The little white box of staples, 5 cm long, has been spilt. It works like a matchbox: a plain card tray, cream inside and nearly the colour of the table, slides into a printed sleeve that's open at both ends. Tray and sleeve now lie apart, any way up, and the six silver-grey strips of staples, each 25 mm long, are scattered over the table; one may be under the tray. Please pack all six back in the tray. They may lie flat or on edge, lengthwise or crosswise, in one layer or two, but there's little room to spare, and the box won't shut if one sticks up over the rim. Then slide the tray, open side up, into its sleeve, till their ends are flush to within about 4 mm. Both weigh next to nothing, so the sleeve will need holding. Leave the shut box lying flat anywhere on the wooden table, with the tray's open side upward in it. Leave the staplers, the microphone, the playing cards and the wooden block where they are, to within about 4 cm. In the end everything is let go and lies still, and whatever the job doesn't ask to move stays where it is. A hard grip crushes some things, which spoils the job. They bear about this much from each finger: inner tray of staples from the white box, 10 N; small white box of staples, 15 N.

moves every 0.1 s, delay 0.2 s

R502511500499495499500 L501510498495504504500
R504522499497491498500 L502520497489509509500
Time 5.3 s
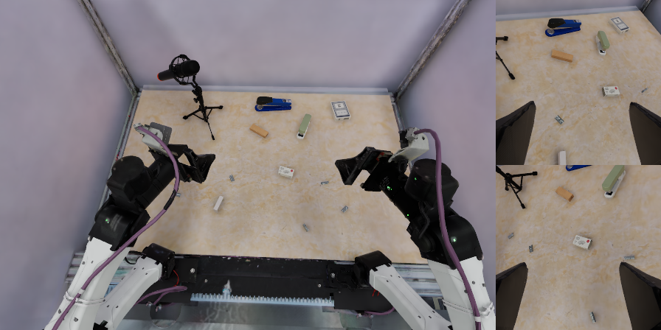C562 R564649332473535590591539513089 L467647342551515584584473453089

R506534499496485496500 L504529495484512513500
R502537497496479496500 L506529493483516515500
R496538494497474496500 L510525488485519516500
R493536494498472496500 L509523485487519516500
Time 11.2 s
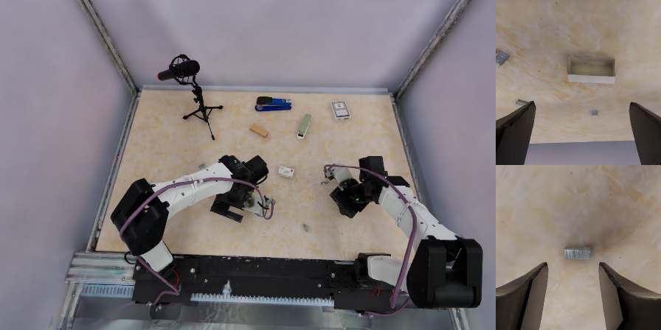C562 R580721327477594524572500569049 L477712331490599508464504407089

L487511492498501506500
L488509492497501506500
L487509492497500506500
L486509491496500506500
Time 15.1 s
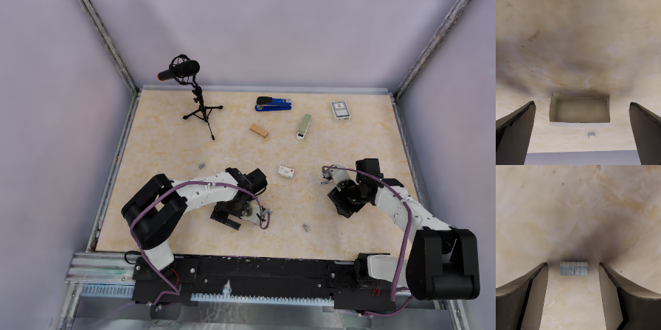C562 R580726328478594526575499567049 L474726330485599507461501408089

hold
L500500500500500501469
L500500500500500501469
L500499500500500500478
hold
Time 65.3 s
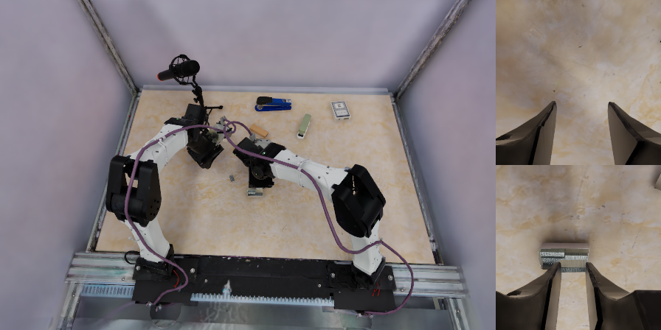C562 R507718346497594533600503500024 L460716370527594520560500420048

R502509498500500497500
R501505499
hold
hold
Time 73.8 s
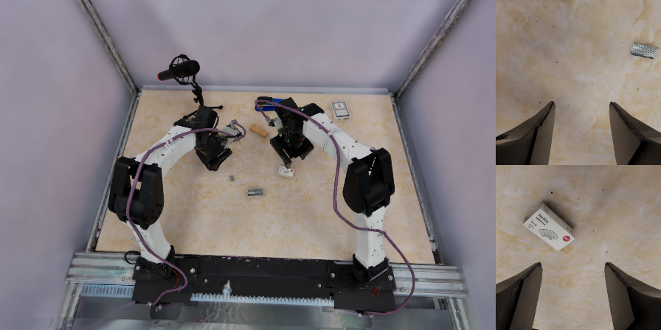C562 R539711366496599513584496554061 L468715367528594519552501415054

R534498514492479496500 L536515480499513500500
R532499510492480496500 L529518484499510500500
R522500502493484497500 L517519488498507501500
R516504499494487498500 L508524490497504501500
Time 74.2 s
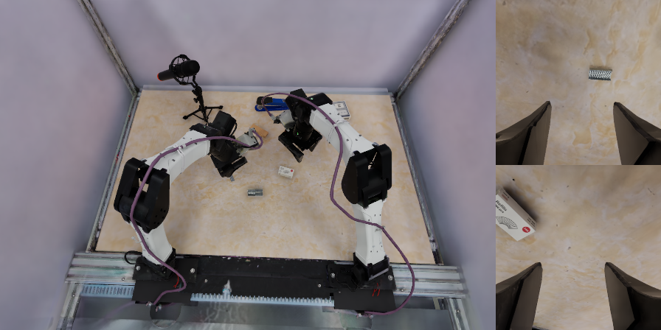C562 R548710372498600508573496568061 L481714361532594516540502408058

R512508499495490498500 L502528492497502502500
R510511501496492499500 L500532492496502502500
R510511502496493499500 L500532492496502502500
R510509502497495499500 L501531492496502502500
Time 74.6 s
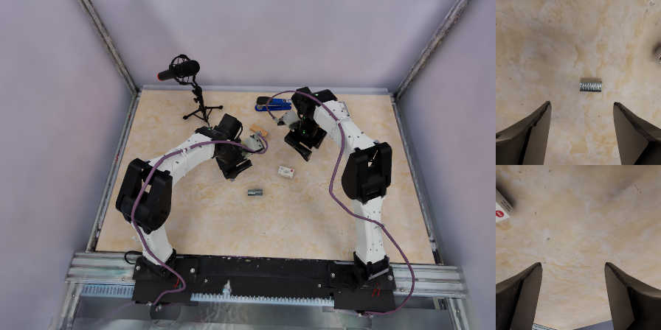C562 R554711374500600503564498577061 L484715360533593516537503407058

R508507503498496500500 L501530491495502502500
R505504501 L501530491495502502500
R503502500 L501531491495502502500
R502501500 L500532490495502502500
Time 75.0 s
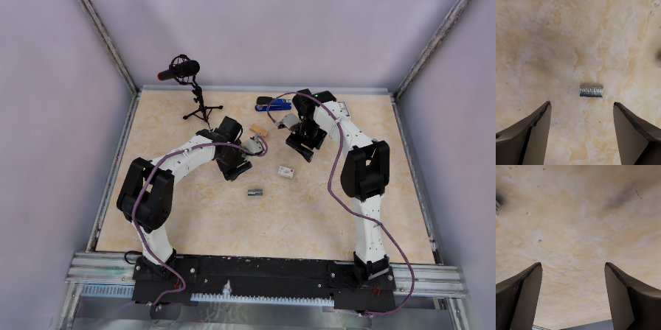C562 R556714374501600501560499580061 L484718361533593517537503407058

R502501500 L500531489495502503500
R502501500 L500527490495502503500
R502501500 L500524490495502502500
R502501500 L499523490495502502500
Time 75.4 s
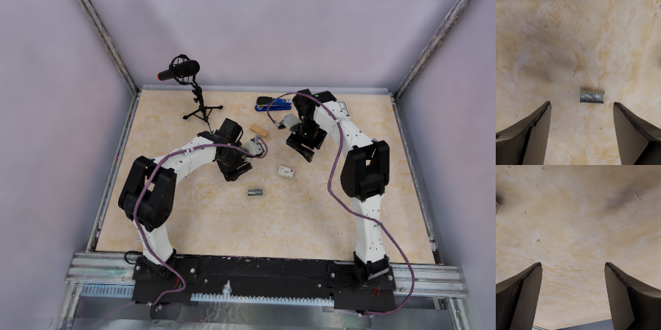C562 R556714374501600500559499581061 L484721361533593517537503407058

L499522490495502502500
L498523490495502503500
R499501499 L498520490495502502500
R498501499 L499513493497502501500
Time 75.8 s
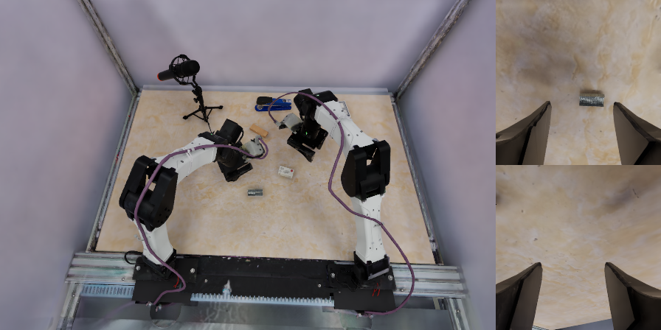C562 R557714375501600500559499581061 L485722361533593516537503407058

R498501499 L501504497
R499501499 L502498501
L502498501
L502498501
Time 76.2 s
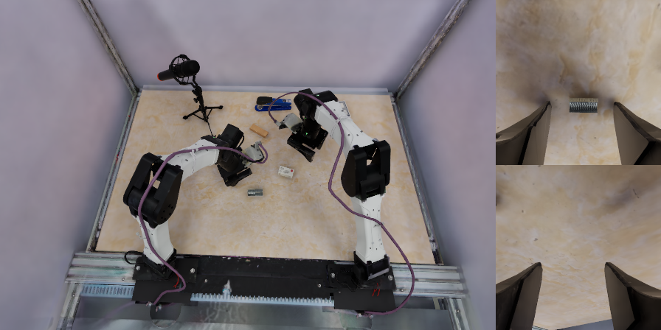C562 R557714375501600500559499581061 L484727358531594512535500407058

L503494501
L503490500
L503490500
L503490500
L503490500
L503490500
L503491501
L502491502
L501491503
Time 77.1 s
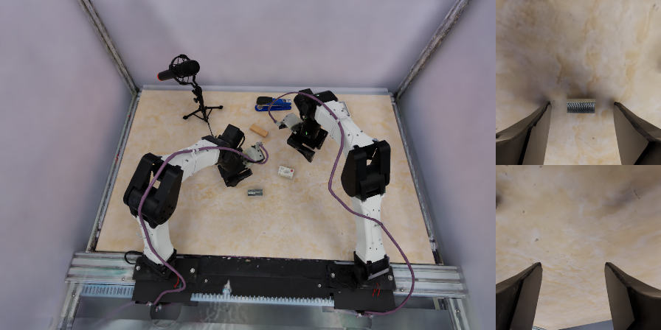C562 R556714375500600500559500581061 L484727357531595511535500406058

L501491504
L502492504
L501496504
hold
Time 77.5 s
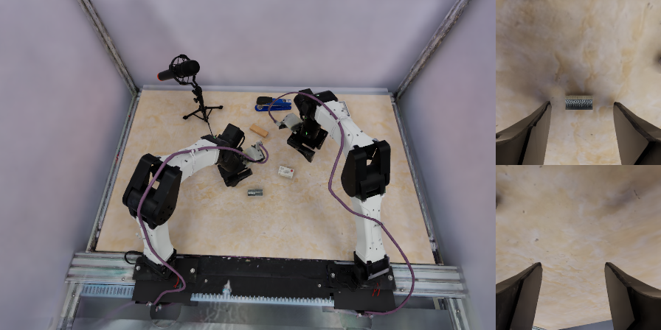C562 R556714375500600500559500581061 L484725357531594511534500406058

L499502501
L499502501
L499502501
L499502500
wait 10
L499504501500499501491
L497506501500499501491
L497508501499499501492
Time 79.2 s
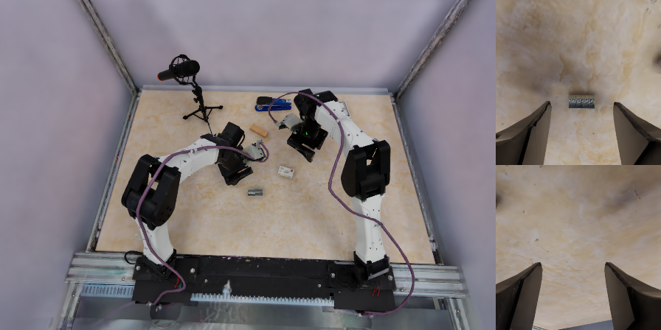C562 R556714375500600500559500581061 L485724358532594512534501406058

L496510500
L496510499
L496510498
L496510497
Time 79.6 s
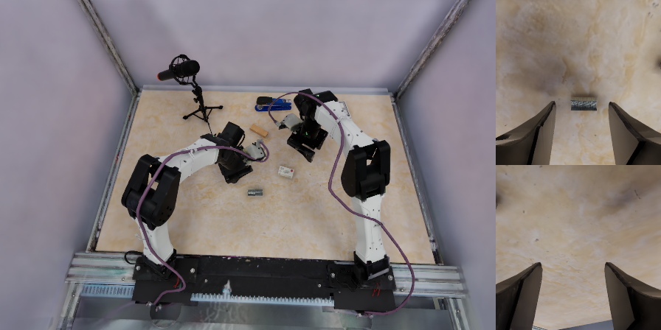C562 R556714375500600500559500581061 L485724359533593514534502406049

L495510497
L495510497
L496509497
L496507497
L497504498
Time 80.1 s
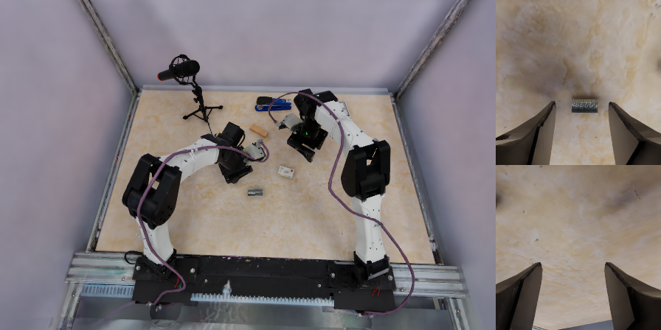C562 R556714375500600500559500581061 L485725359532594513535501406049

L498501499
hold
hold
hold
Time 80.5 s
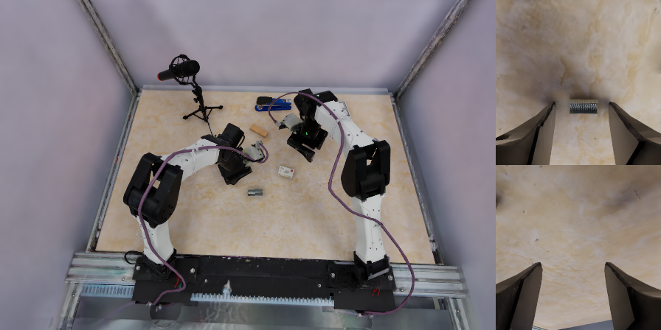C562 R556714375500600500559500581061 L484726358532594512535500406049

L500500500500500500471
L500500500501500500471
L500500500501500500479
hold
hold
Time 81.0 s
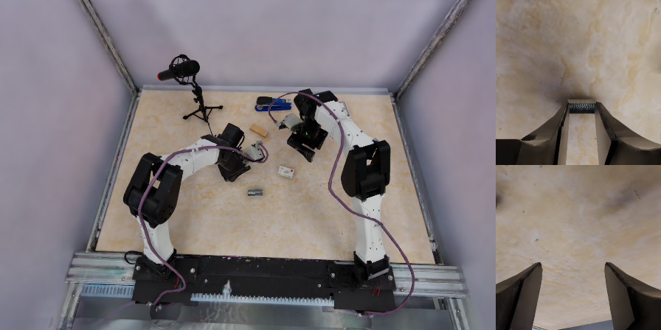C562 R556714375500600500559500581061 L484726358532594512535500406024

hold
L501488498500498500506
L503476497500496500500
L506471495500488500500
L509465494500480500500
L516463496503474499500
L523463496504472498500
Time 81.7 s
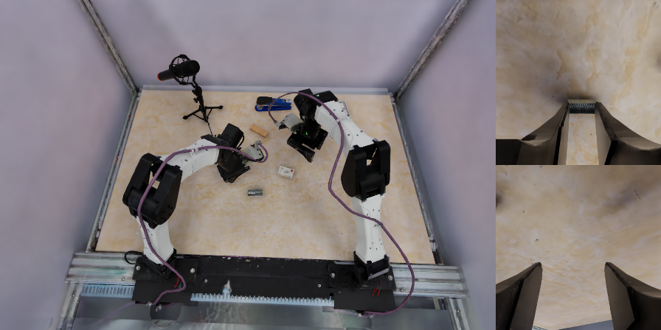C562 R556714375500600500559500581061 L483726357530595511540498408024

L524468495504469498500
L524472494503468498500
L524475495503467498500
L524475495504466498500
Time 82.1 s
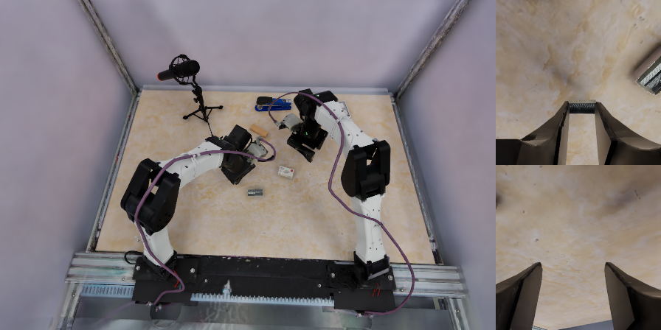C562 R556714375500600500559500581061 L488721353525595517560499420024

L525474496505466498500
L524475496505466498500
L524476496505466498500
L523479495504465498500
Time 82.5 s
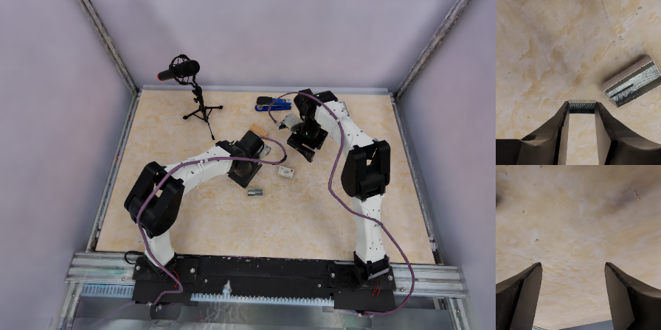C562 R556714375500600500559500581061 L494719349519595523579499439024

L522482494503465499500
L522487493503465499500
L520494492502465500500
L518499491502466501500
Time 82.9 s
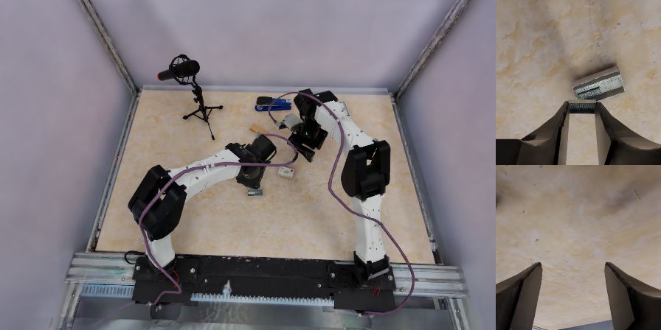C562 R556714375500600500559500581061 L501715346513595530593499464024

L512498496502474501500
L508500500503482501500
L504501504503488501500
L503503505503492501500
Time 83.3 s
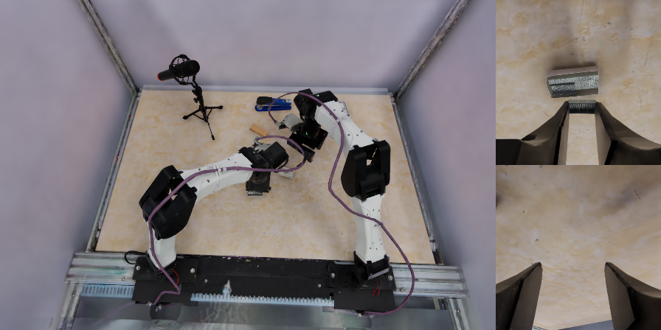C562 R556714375500600500559500581061 L506717342504595531599499489024

L504505504503495501500
L504504504504496501500
L504504504504498501500
L502507503503498502500
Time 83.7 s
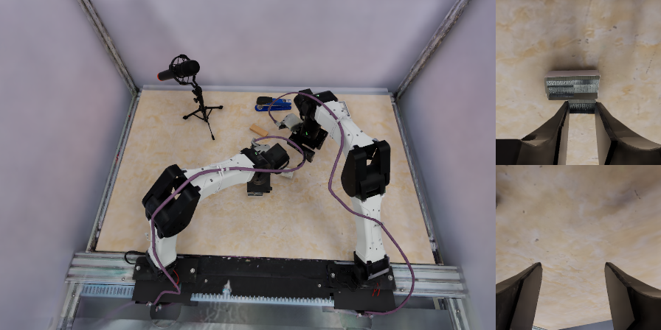C562 R556714375500600500559500581061 L507719342502595531600499496024

L501509501503499502500
L501508501503499502500
L500504501503499502500
L502500502503499502500
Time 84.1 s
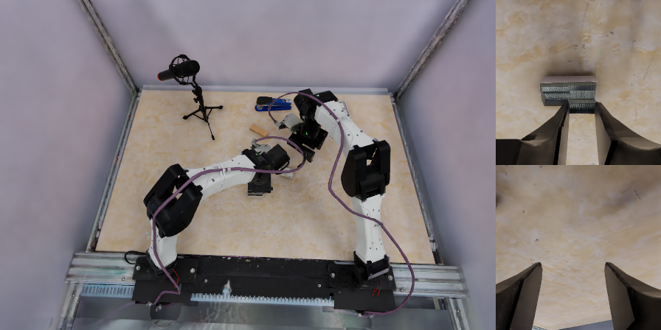C562 R556714375500600500559500581061 L507721343502595531600499497024

L502500502503499502500
L501500502503499502500
L501500502503499502500
L501499502502499502500
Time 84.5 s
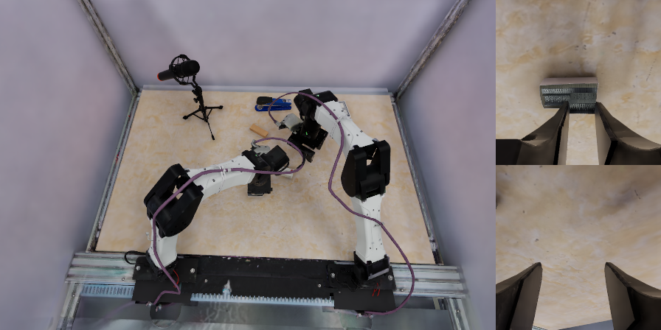C562 R556714375500600500559500581061 L507722343502595532600499497024

L501499502
L501498502
L501497502
L502495501
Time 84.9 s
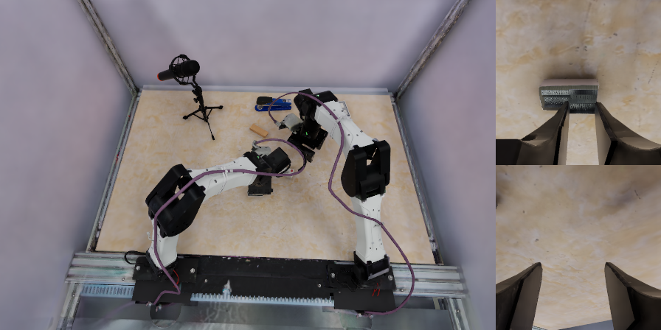C562 R556714375500600500559500581061 L507723343500594533600501497024

L502496501
L502496501
L501498500
hold
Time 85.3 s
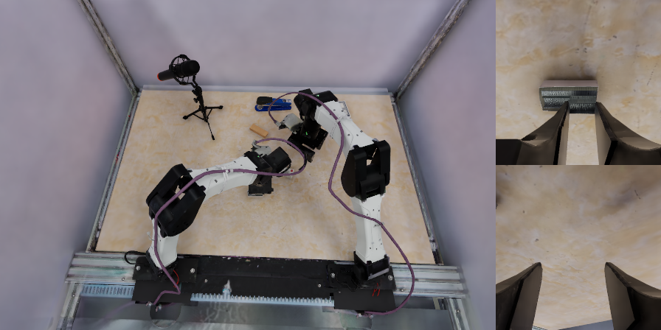C562 R556714375500600500559500581061 L507722343500594534600501498024

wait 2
L500501499
L500502498
L500502498
L500502498
L500502499
L500502499
L499502499
L499502499
L499502499
L499502499
L499502499
L499502499
hold
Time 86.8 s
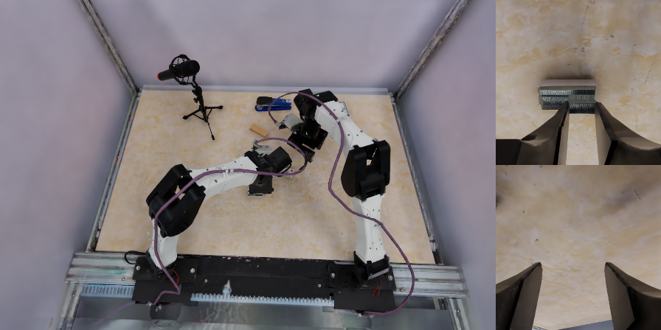C562 R556714375500600500559500581061 L508722343500594534600501498024

hold
hold
hold
L500499500500500500515
L500499500500500500515
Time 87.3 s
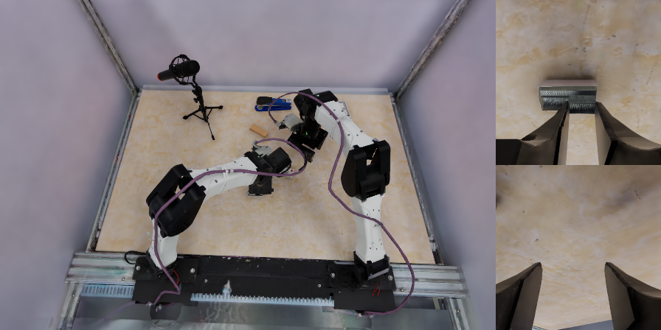C562 R556714375500600500559500581061 L507722343500594534600501498024

L500499500500500500513
hold
hold
hold
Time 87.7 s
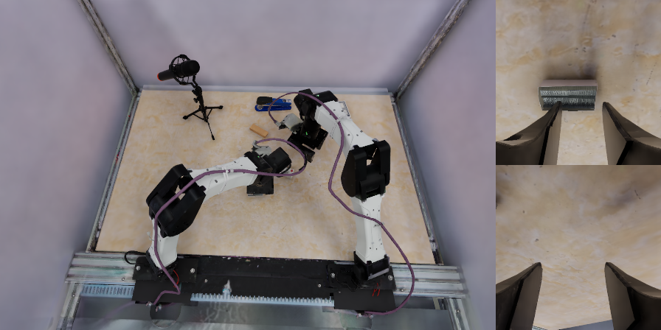C562 R556714375500600500559500581061 L507722343500594534600501498038

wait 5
L499491500501503500500
L498482499502506500500
L496479499505514500500
L495476498508520499500
L493477498510525498507
L493480501511527498507
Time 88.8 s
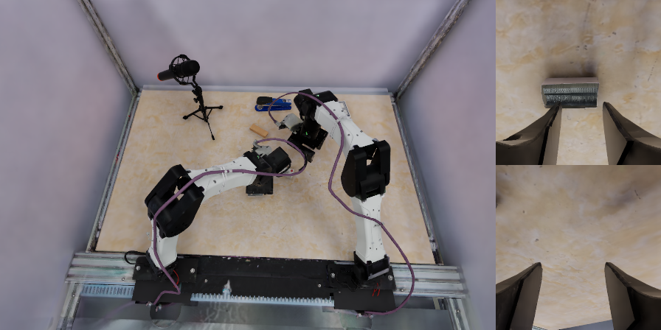C562 R556714375500600500559500581061 L506721342501594535600501493038

L495484503512529497508
L497486503512530496500
L497486503511530494505
L499484505511530493500
